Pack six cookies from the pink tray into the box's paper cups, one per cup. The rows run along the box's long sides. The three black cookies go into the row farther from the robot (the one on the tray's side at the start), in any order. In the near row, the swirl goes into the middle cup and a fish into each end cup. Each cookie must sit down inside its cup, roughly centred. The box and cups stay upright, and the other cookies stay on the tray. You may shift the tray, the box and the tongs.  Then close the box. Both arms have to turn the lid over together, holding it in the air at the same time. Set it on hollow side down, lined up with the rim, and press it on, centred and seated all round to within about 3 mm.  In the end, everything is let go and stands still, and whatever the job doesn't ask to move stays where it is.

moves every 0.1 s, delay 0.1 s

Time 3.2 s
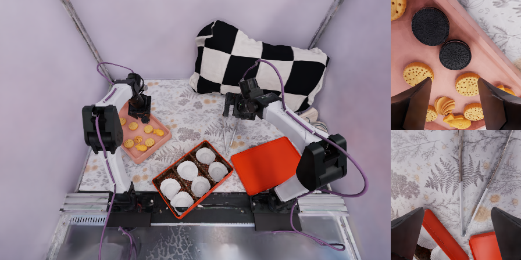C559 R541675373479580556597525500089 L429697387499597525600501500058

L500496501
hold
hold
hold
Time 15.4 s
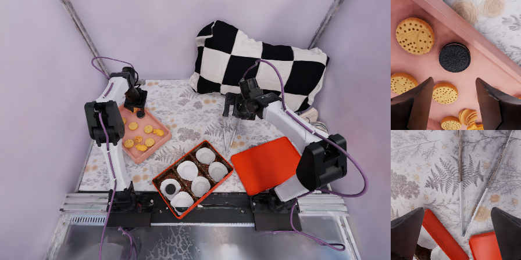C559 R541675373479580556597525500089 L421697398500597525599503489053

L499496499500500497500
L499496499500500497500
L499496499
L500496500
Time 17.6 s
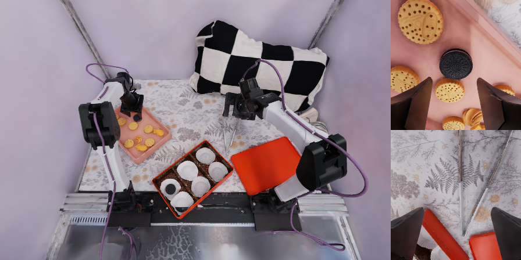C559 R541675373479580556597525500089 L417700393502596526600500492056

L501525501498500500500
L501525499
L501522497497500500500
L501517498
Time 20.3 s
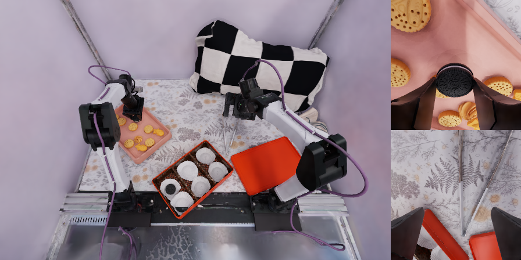C559 R541675373479580556597525500089 L421698387502597522599500489044

L560475439501514504490
L558490437500512504490
L555495439501510504490
L554493444503508503490
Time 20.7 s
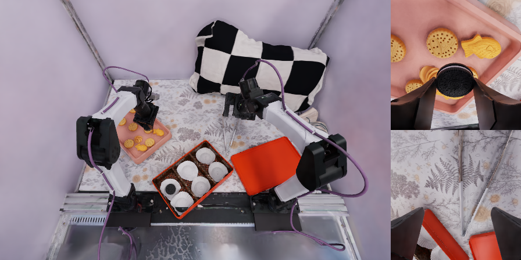C559 R541675373479580556597525500089 L441692367504598520595502470044

L555491446505508502490
L555490447506507502490
L555493446506507502490
L556494446506506501490
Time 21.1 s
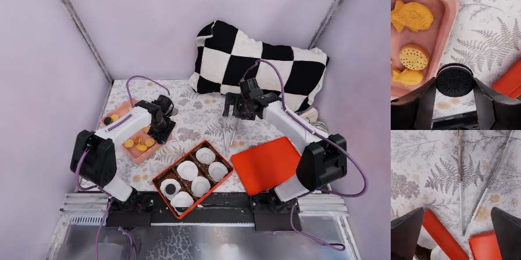C559 R541675373479580556597525500089 L460691348505598520589505455044

L556495447506506501490
L555499448506506500490
L554502448506507500490
L540506458505505500490
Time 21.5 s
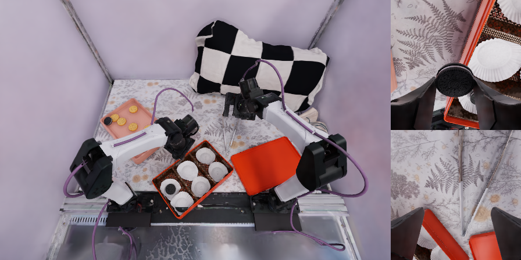C559 R541675373479580556597525500089 L480692329507597522581508442044

L529507470504504500490
L513507488503499501490
L503505499503497502490
L499502503503496501490
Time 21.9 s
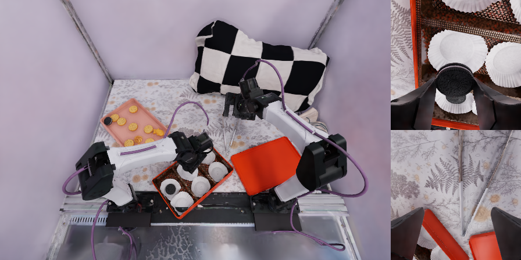C559 R541675373479580556597525500089 L489693318510597523576508435044

L499501503503497501490
L499501502502498501490
L499500502502498501490
hold
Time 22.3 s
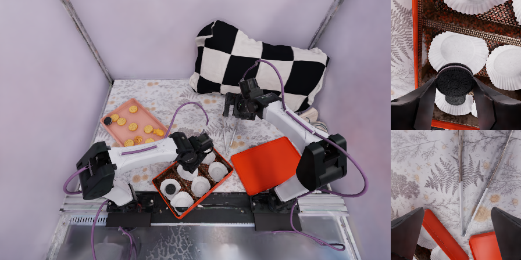C559 R541675373479580556597525500089 L489694319509597524577509437044

hold
hold
L502506502501500500490
L505511503502500499490
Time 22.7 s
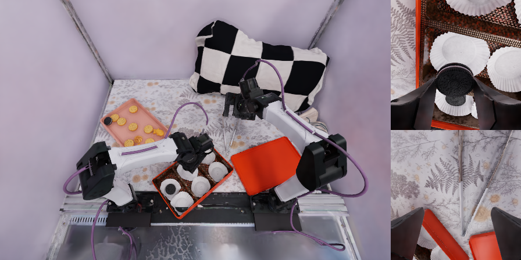C559 R541675373479580556597525500089 L489694319508596526578510438044

L505520503
L505527502
L505528502
L505526502
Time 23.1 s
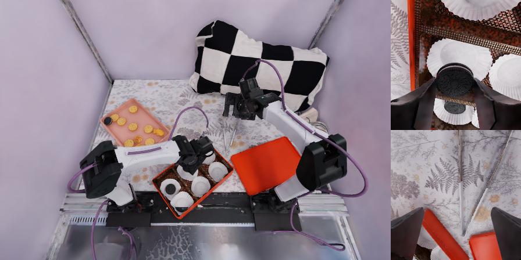C559 R541675373479580556597525500089 L489700319507596526578511438044

L506522503
L505519503
L504515502500500498490
L502511501
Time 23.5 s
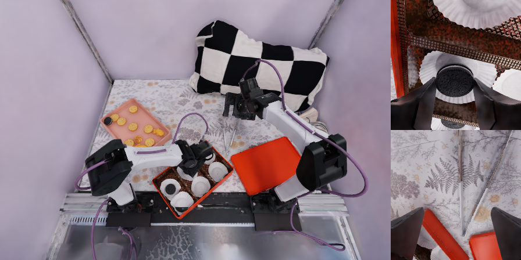C559 R541675373479580556597525500089 L489708319507596526578512438044

L502506501
L502503501
L501501500
hold
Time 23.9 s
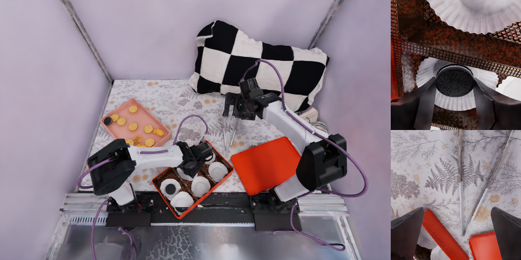C559 R541675373479580556597525500089 L489710319508596527578511438044

hold
hold
L501500500499500500514
L501500500499500500509
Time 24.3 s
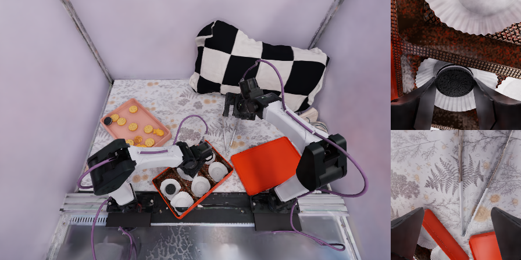C559 R541675373479580556597525500089 L489710319508596527578511438045

L501500500499500500507
hold
hold
hold
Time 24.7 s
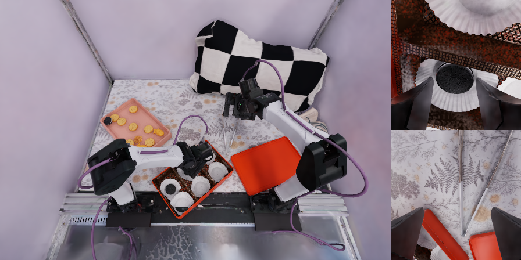C559 R541675373479580556597525500089 L489710319507596526578511438053

L501499499
L495487496498500502500
L489476493497500505500
L489449495496500504500
L492425498497500502500
L474431516498498498500
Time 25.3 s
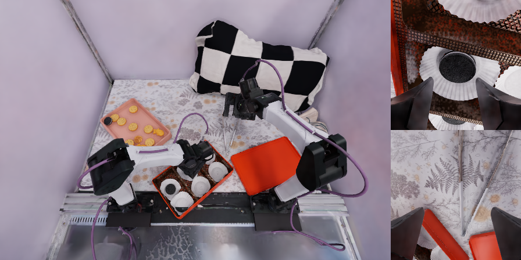C559 R541675373479580556597525500089 L488705318503597524577512438053

L451451531498497496500
L422480539496496499500
L412496538494497502500
L415502535494500501500
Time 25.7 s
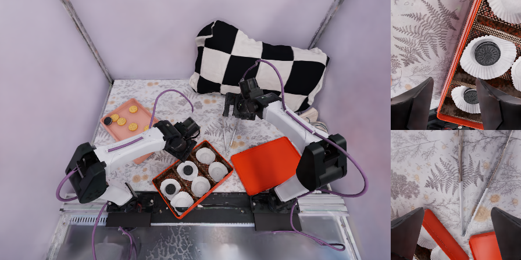C559 R541675373479580556597525500089 L475689330507597525585507447053

L420502536496502498500
L423500538499502496500
L425499539501501495500
L428504542503501495500
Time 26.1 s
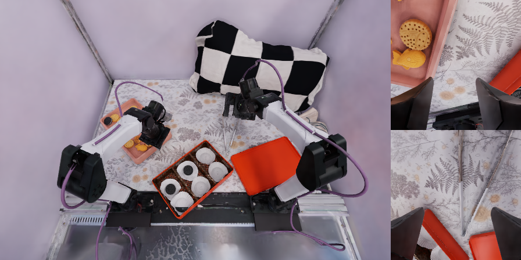C559 R541675373479580556597525500089 L448690343505598520590504457053

L431509546505500495500
L447511541505500496500
L461510533506500497500
L482503522506503498500
